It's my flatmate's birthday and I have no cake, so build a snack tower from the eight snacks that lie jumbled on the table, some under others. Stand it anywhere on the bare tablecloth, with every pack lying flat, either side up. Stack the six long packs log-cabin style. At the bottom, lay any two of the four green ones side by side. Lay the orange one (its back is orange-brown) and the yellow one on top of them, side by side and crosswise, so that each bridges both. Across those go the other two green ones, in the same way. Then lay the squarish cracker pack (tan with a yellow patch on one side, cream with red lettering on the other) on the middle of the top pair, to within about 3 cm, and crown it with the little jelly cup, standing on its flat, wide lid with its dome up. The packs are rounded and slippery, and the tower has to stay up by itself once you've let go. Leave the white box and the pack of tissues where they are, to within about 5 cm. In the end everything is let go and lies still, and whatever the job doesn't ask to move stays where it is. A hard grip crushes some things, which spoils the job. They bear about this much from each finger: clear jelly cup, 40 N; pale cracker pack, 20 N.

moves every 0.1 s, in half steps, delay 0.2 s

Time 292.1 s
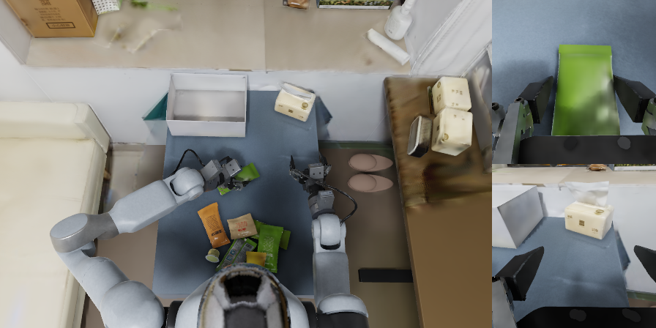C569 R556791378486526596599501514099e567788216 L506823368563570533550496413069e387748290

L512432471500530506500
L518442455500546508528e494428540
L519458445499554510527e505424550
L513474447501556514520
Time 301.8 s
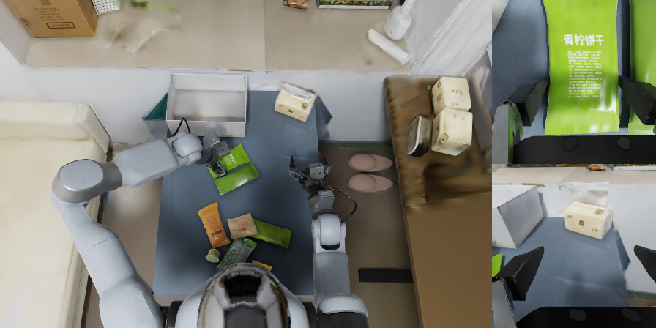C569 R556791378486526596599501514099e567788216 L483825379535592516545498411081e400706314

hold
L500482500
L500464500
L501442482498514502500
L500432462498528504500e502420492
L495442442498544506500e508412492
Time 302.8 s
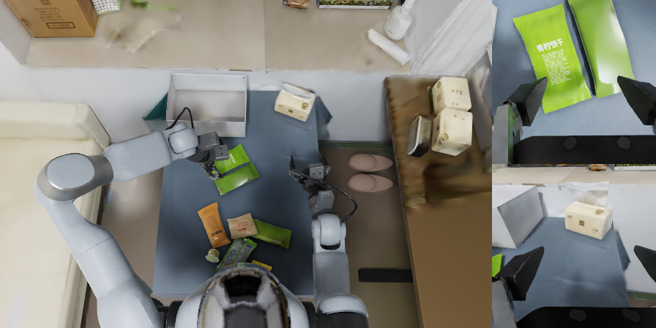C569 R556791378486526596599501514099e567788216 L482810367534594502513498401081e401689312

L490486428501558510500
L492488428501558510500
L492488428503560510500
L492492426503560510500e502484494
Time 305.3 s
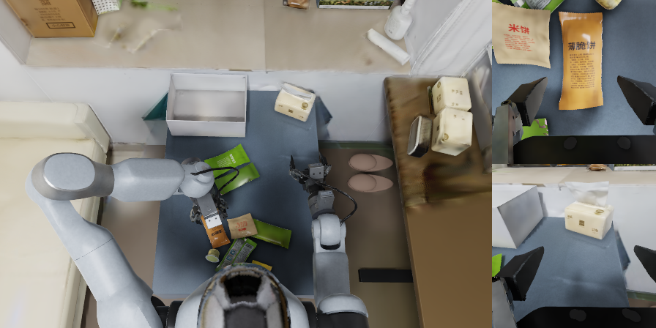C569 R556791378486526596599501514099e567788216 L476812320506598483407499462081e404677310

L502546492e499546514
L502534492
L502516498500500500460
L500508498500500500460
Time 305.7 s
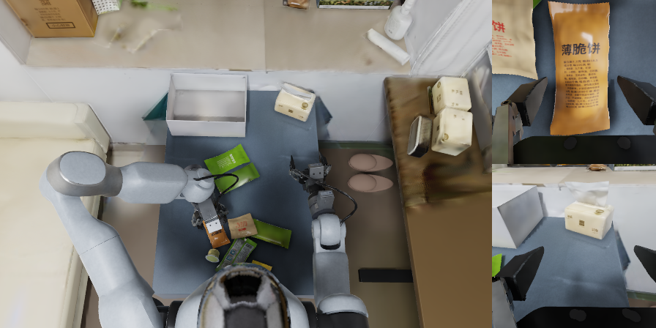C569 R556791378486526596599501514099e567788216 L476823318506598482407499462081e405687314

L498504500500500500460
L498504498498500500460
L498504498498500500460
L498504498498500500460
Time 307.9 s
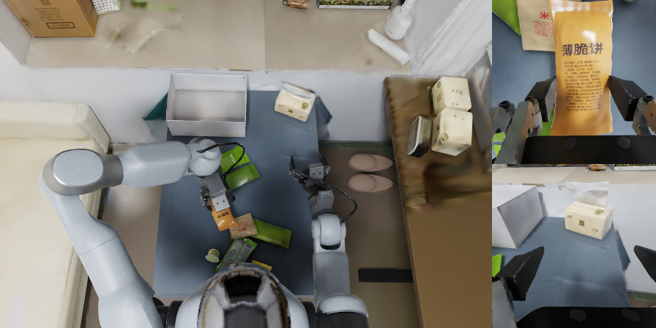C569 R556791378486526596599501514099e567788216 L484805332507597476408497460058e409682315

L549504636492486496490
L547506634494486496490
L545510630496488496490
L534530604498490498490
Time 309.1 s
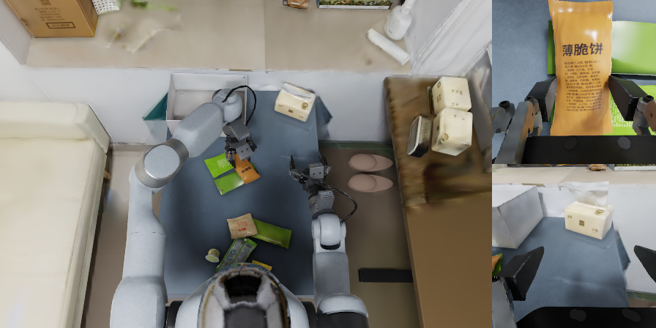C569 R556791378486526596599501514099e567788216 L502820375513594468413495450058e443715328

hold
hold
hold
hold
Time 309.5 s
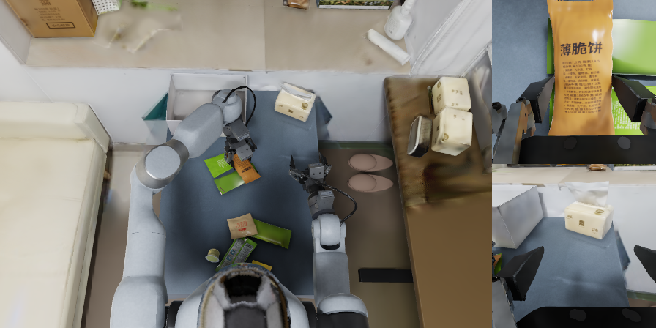C569 R556791378486526596599501514099e567788216 L501821375514594468413495450067e443715328

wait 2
L500482500
L500462500
L505442474500506500500
L511434445500510498500
L519448401500522498521
L523464375500530498521
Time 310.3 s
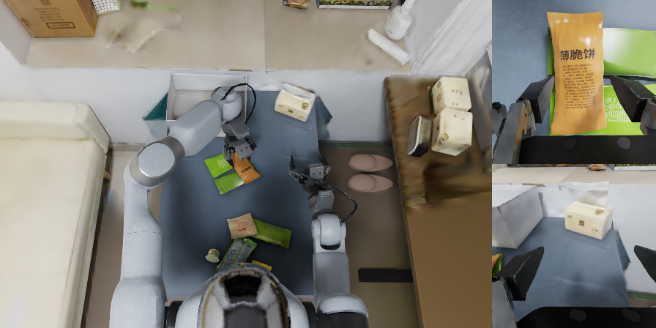C569 R556791378486526596599501514099e567788216 L501814372513594468413495451067e439710328

L524478357498534498515e455468490
L520482357498536500500e466480492
L523486359498538498500
L527486360498540496500
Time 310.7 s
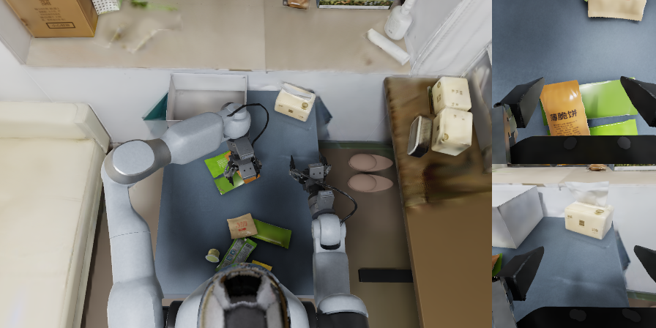C569 R556791378486526596599501514099e567788216 L504808350507594467405496468087e430700326

L521490363498540498500
L519492365498540498500
L521492363498540498500
L517494363500538498500
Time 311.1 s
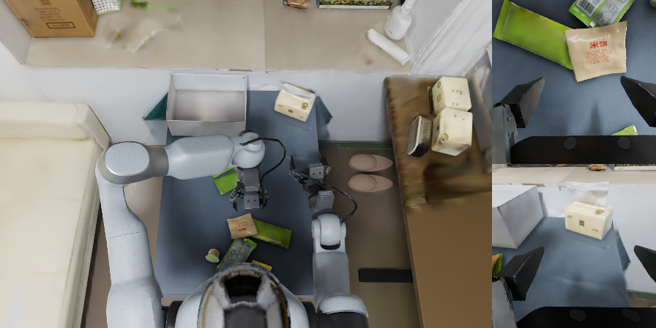C569 R556791378486526596599501514099e567788216 L509806324499594465400497494087e428697325

L519494363500536498500e526518507
L517494363498534500500e532530508
L517496371496530500500
L514496385498526498500
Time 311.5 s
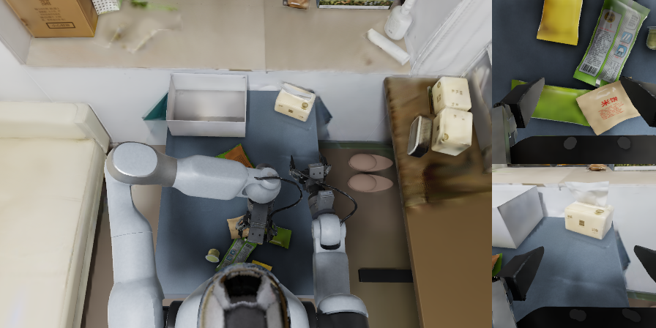C569 R556791378486526596599501514099e567788216 L513806298492594467402498519087e434697326

L508496417500516498500
L505496442500510500500e518524503
L503498472e506522502
L501498486
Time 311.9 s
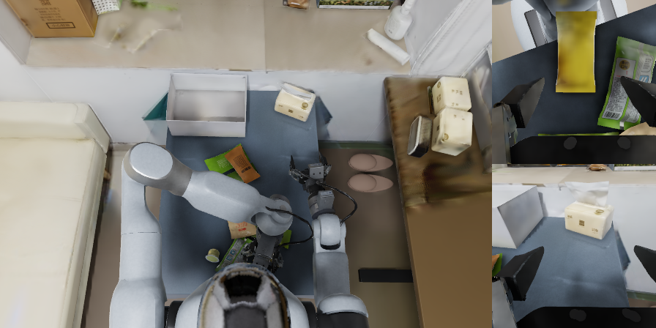C569 R556791378486526596599501514099e567788216 L515805278487594468406498533087e442700328

hold
hold
L497516490
L495536480502500502500
L490560468502502504500
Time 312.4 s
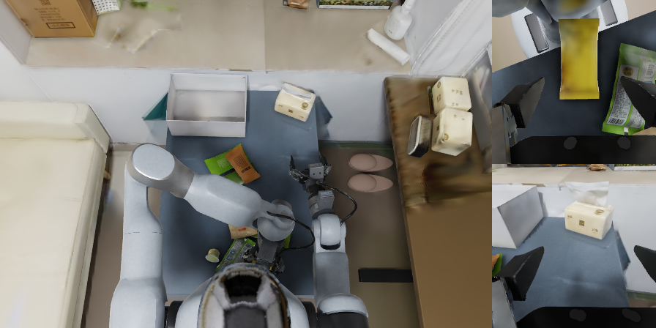C569 R556791378486526596599501514099e567788216 L516806276487594468406498534087e443704328

L490570464504502504500e516570499
L488564469e502578496
L488552471
L491536484
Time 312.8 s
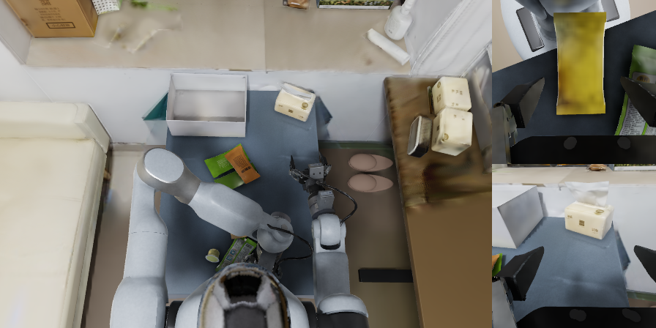C569 R556791378486526596599501514099e567788216 L514817271485595471406496535087e446712328

L495526490e490542495
L500514498500500500460e490532495
L500506498498498500460
L500500502500498500460
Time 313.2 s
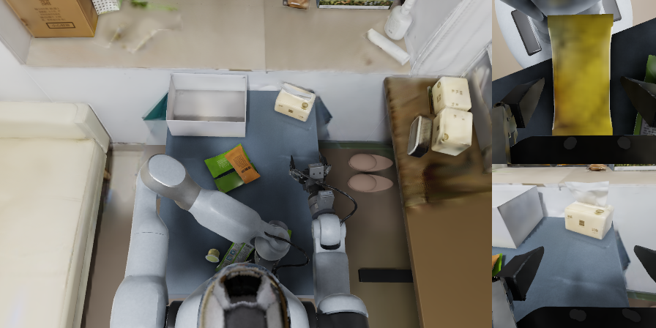C569 R556791378486526596599501514099e567788216 L513824268484594471406495535082e445721327

L500500500500498500460
L500500500500500500460
L500500500498500500460
L501488510
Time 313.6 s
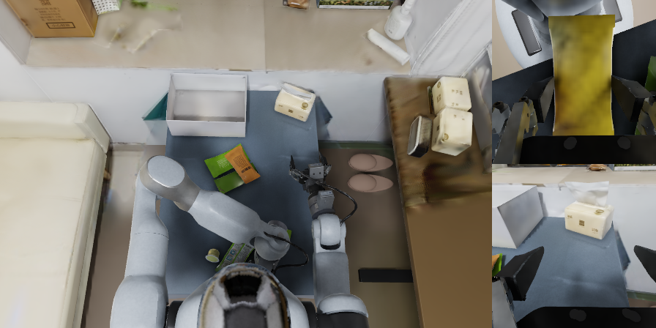C569 R556791378486526596599501514099e567788216 L513824268485594470406495534064e444722327

L501478520
L502458540
L501446550
L504432566
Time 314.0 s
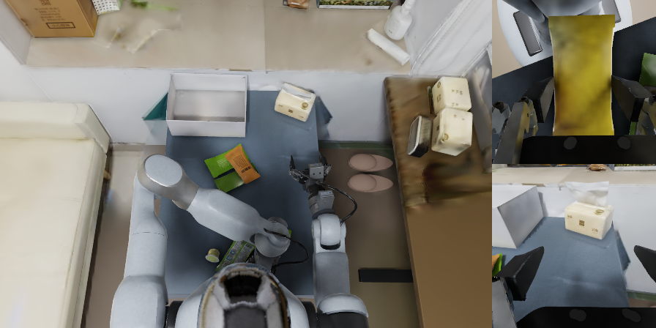C569 R556791378486526596599501514099e567788216 L513821270484594469406496535064e443720327

L502426570
L503438560
L502456544e498440500
L501480520e506456500
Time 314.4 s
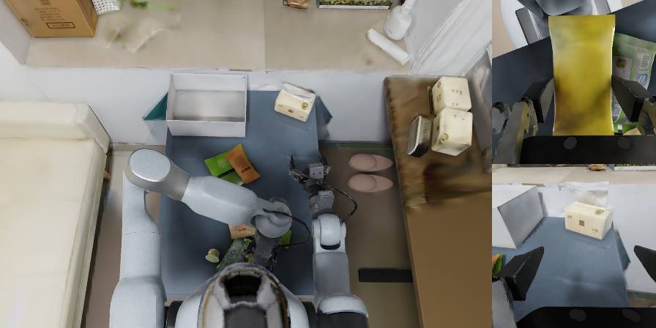C569 R556791378486526596599501514099e567788216 L513808281484594469406496535064e439711328

L501494514
hold
hold
hold
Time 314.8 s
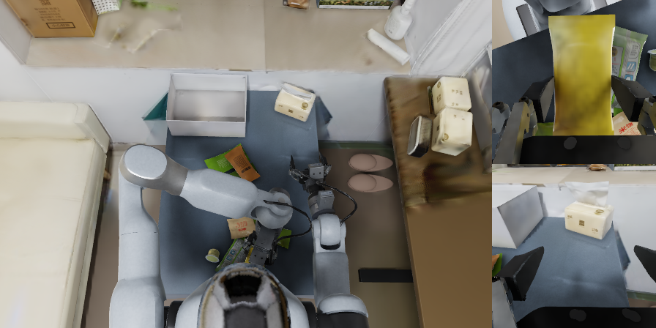C569 R556791378486526596599501514099e567788216 L513804285485594470406496534064e438705328

L493500520500496500490
L486500541500492500490
L472502576500480500490
L463502598498474502490e447470489
L458502618496466502490e443468485
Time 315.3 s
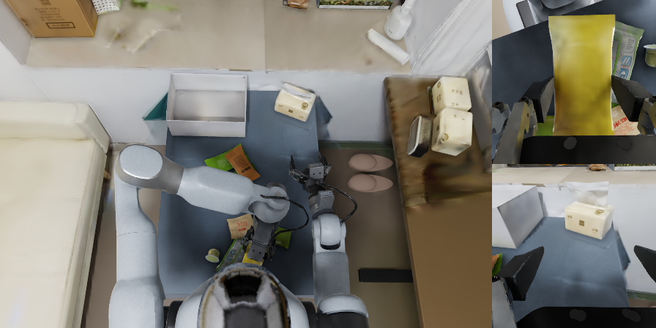C569 R556791378486526596599501514099e567788216 L511804290486594469405496531064e434704327

L461502624498460500490
L457504626498456500490
L456502622496456500490
L457502624496454498490e469490488
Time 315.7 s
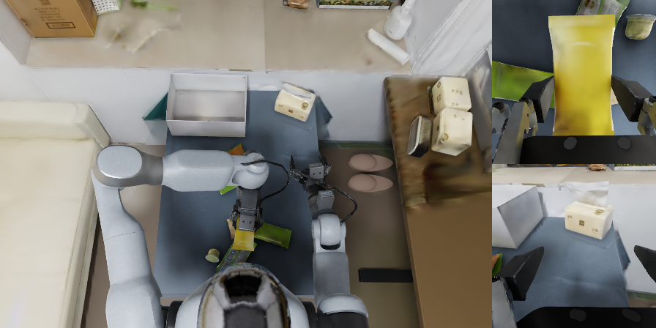C569 R556791378486526596599501514099e567788216 L503804312494593464400496507064e423701324

L455506625496454498490e478492491
L453504629498456500490
L453502629498458500490
L454508621498462500490
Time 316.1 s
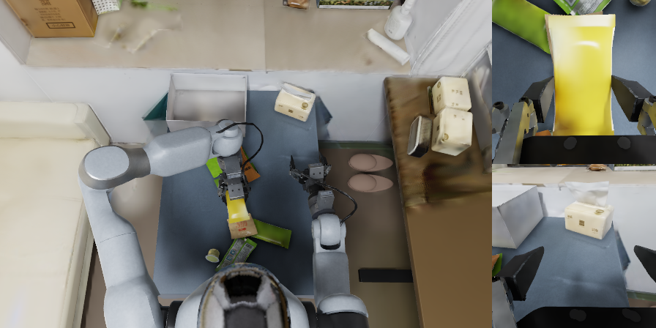C569 R556791378486526596599501514099e567788216 L495805336507591460403497477064e417700322

L456512614498466498490
L467532588498476498490
L474552567500484500490e533534512
L488560533500494500490e531530510
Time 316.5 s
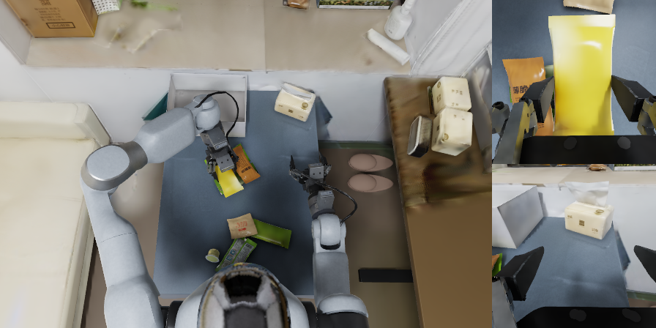C569 R556791378486526596599501514099e567788216 L487806358517591462411498454064e417705323

L491556515
L496544504
L498532500
L500516500500500500514
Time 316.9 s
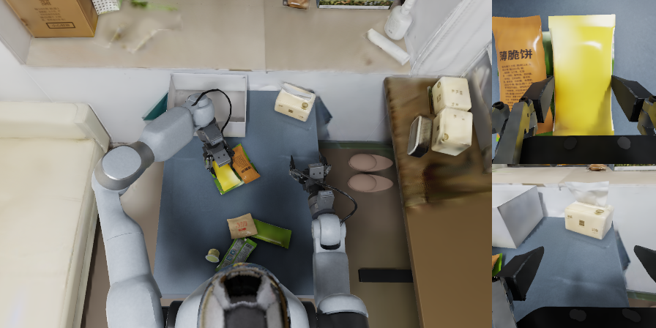C569 R556791378486526596599501514099e567788216 L485817365519591462413498450064e421710324

L498508500500500502510
L498504500500500502508
hold
hold
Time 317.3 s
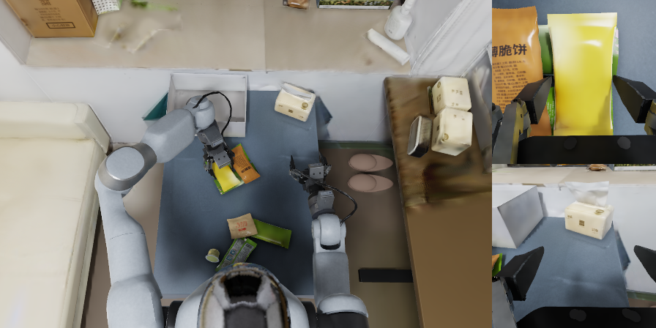C569 R556791378486526596599501514099e567788216 L485820365519591462413498450072e423712324

hold
L498482500
L500462500
L517440477500492496500
L532430452500484494500
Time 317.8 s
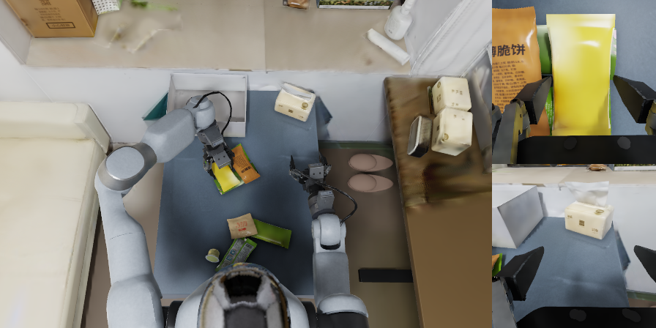C569 R556791378486526596599501514099e567788216 L484818365518591462413497450073e421711324

L551446413497474490513
L570464388497466488513
L573484368497462486510
L575488364499460486500
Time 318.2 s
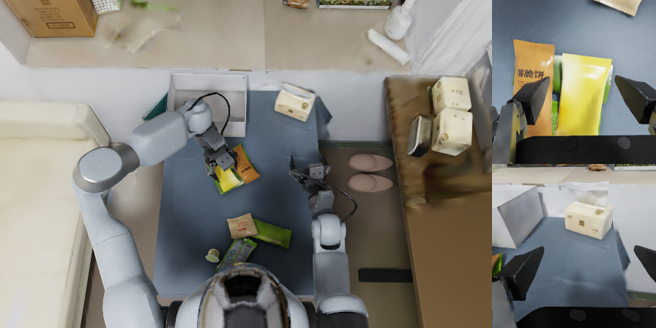C569 R556791378486526596599501514099e567788216 L491807356529590467424501435079e410703319

L573492362499458486500
L575494360499460486500e433544453
L567498368499468488500e452558464
L563498374499474488500
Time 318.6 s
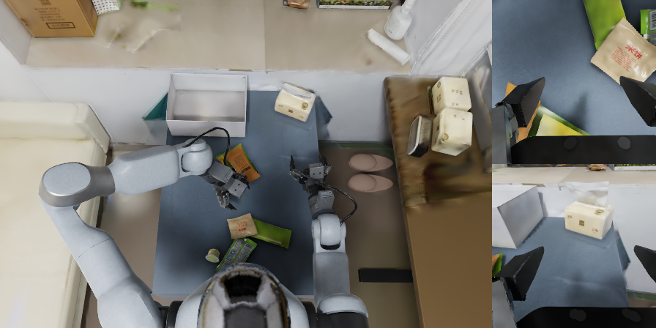C569 R556791378486526596599501514099e567788216 L505806335546587482451508413085e395703311

L549494409500482492500
L532496430498492496500
L518494469
L509494483
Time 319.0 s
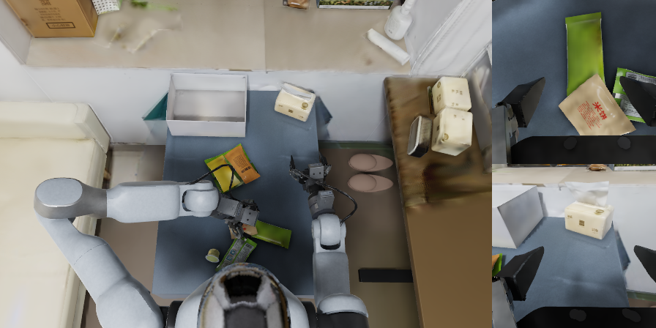C569 R556791378486526596599501514099e567788216 L515807316553584491468510406085e390712306

L504496498
L502498498
L502498498
L502498498
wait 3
L516514499498500504500
L532530498495498510500
L542552500489498517500
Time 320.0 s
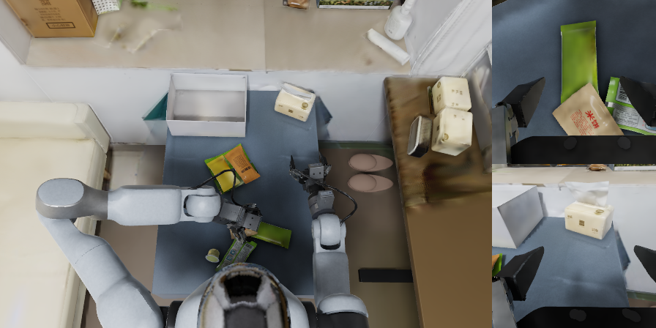C569 R556791378486526596599501514099e567788216 L517807313553584491469510406085e392714307

L544566504487496519500e599508563
L536564504493496512500e583502548
L522556509500498506500
L512542505
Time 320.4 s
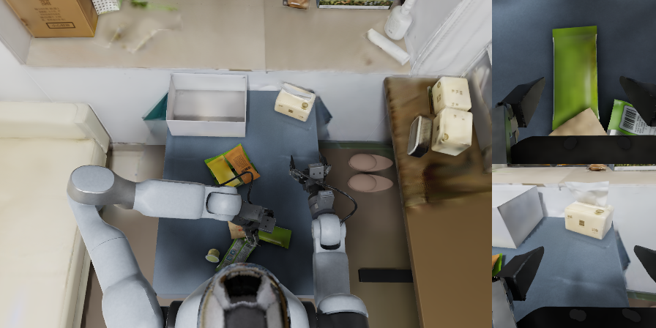C569 R556791378486526596599501514099e567788216 L526816310545588485469499405085e405717317

L510532499
L502516504500500502460e521484511
L500508504500500502460e517478509
L497502510502500502460
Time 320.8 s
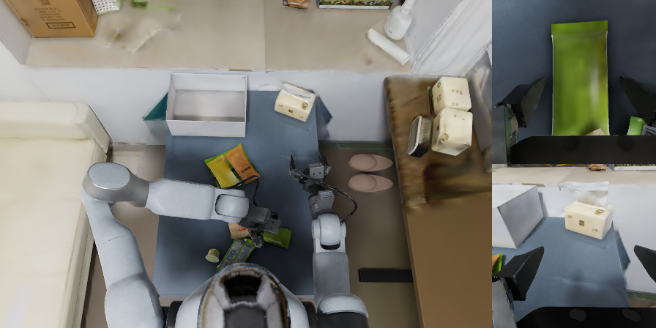C569 R556791378486526596599501514099e567788216 L529824310544588484470498405081e412719320

L496502506502500500460
L496502504502500500460
L496502504500500502460
L506502502
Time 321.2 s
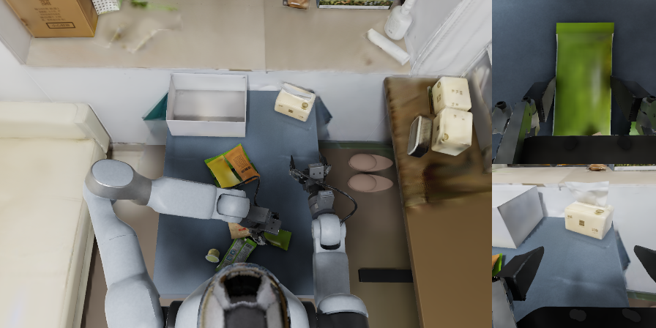C569 R556791378486526596599501514099e567788216 L529824310544588485469499405061e414717321

L516500497
L528490493
L537480486e541470518
L532454490e533446516
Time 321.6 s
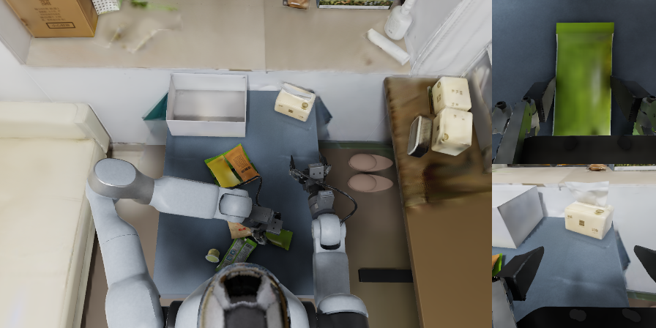C569 R556791378486526596599501514099e567788216 L531824310543589485469499405061e416716322

L514434499
L504426500
L504424494e498428496
L502442496e506426498
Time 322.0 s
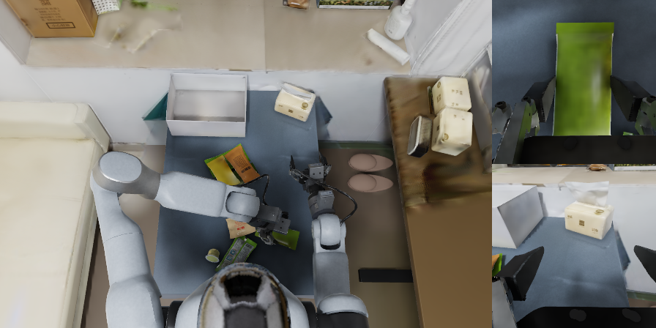C569 R556791378486526596599501514099e567788216 L535814309543589485470498405061e420708324

L502460500
L500484496
L502492496e504484500
L502496496e504486500
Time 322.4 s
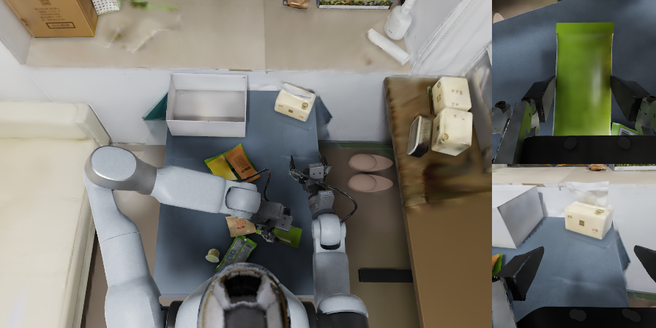C569 R556791378486526596599501514099e567788216 L536805309543589485470499405061e421698323

hold
hold
L502500496
hold
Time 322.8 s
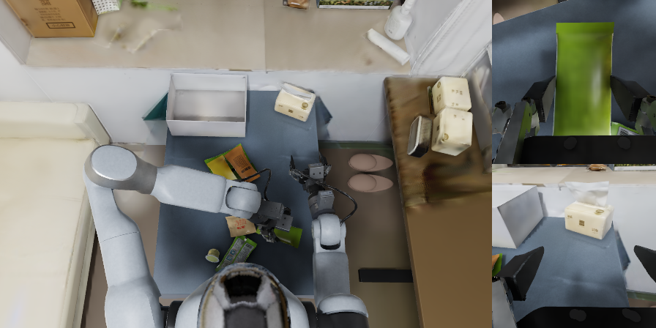C569 R556791378486526596599501514099e567788216 L536804309543589485469499405061e421696323

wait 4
L487498519500492500490
L474498537498486500490
L450496573496472502490e461470480
L437494597494460502490e455462474
L428490620496450502490
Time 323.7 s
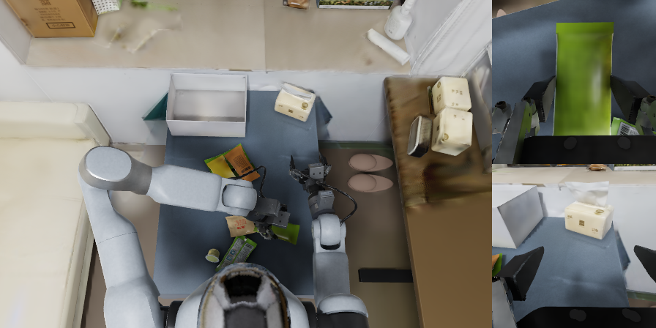C569 R556791378486526596599501514099e567788216 L532804313544588486476497403061e417696322

L426492618494444502490
L426492618492442502490
L428490618492442500490e461488474
L428494616492446498490e471482478
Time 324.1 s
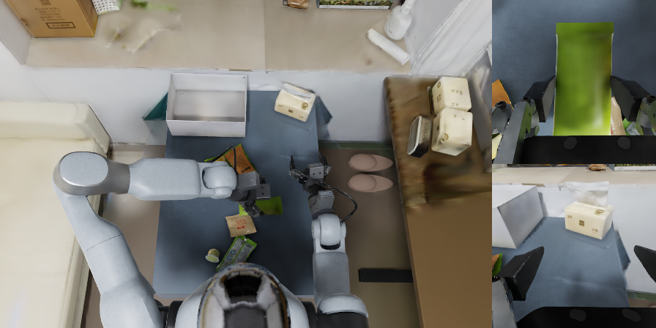C569 R556791378486526596599501514099e567788216 L518802334546589498512491401061e406692316

L426494616494452498490
L439518595496464498490
L452540577498474500490
L472560538498488500490e519506515
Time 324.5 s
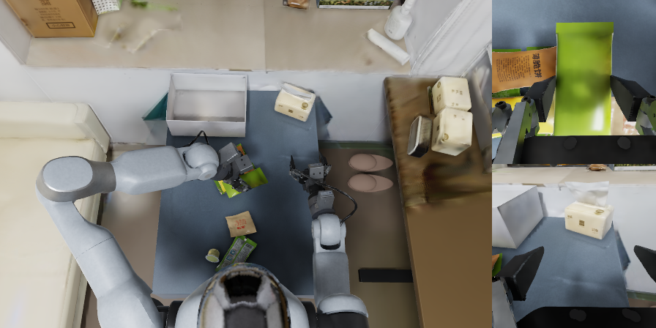C569 R556791378486526596599501514099e567788216 L505801355546588508545485412061e400691312

L485560521e527500519
L492544504
L494530506
L498516504500498500514
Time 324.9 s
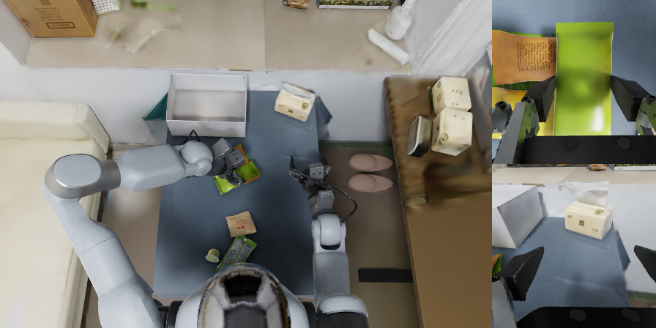C569 R556791378486526596599501514099e567788216 L500812362546588511551484416061e402693314

L498508504500498502510e514486505
L496504504500500502508e514484505
L496498506
L494498506
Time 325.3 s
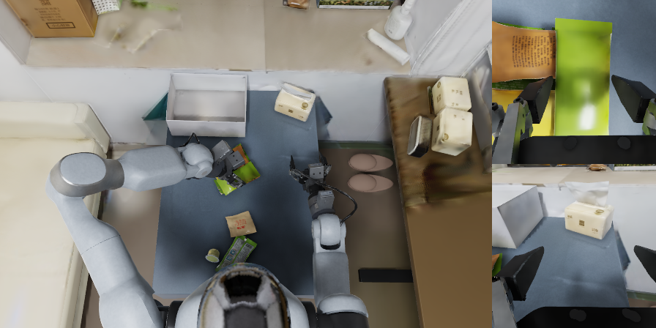C569 R556791378486526596599501514099e567788216 L500815362545589511552484416070e404693315

L496498504
hold
hold
hold
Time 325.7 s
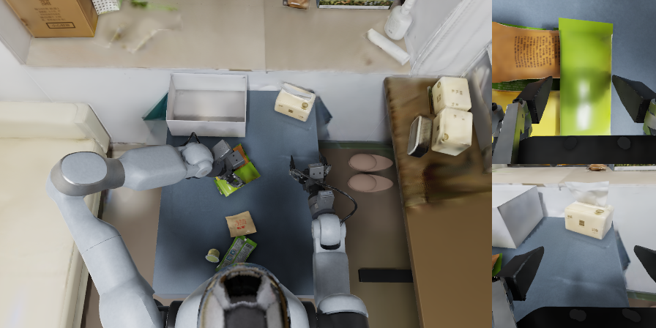C569 R556791378486526596599501514099e568787216 L500815362545589511552484416070e404692315

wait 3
R491502488496490500493 L500482500
R483502477492480498493 L500464500
R474500459486466495494e608472498 L478440499502498498500
R463500448480454493500e637458507 L456430496
R457502438477448489500 L416442496504498500500e443448441
R457500438479446487500 L394458496506498502500e434456431
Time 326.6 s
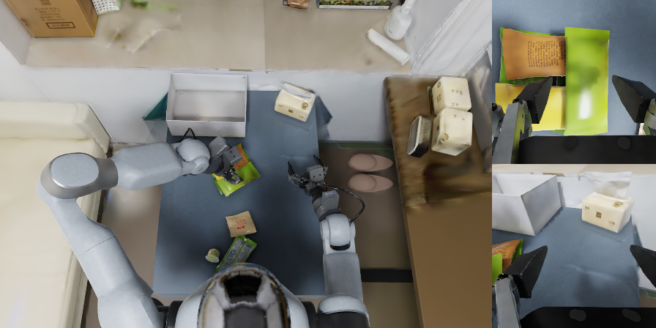C569 R551793372469534589595502532092e581784217 L496806363545589512553485416070e401688311

R457500438481446485500 L376474495506496502500
R457502438481446485500e628420565 L378478494506496502500
R455508436479444483500e620412578 L378484494506496502500
R459512436481444479500 L380486494508496502500
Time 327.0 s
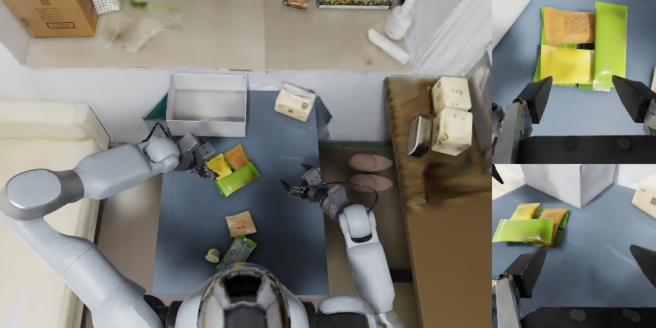C569 R540793358442549565575503566092e605773224 L473798364544588517554490417070e387681297

R457510436485446477500 L378488496508496500500
R457512436487446477500 L380490496506496500500
R455510436489444477500e538438606 L386490502506496500500
R457510438489444475500e520448611 L394490504506496500500
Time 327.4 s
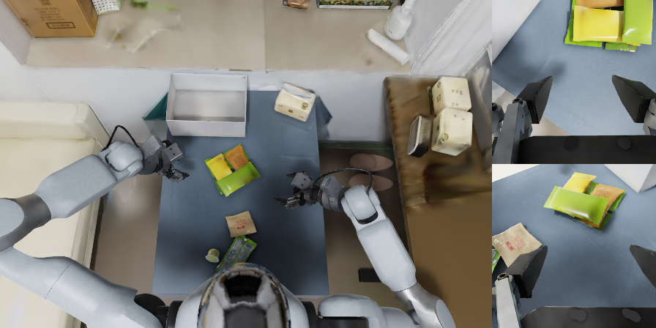C569 R531794345431565531544504590092e623758241 L448795363542588523556495417070e374682280

R457512436493444472500 L422492504
R453510436495444474500 L446494505
R450508435497444476500 L476496503e491510484
R453506438499444474500e470464614 L490500503e496506492
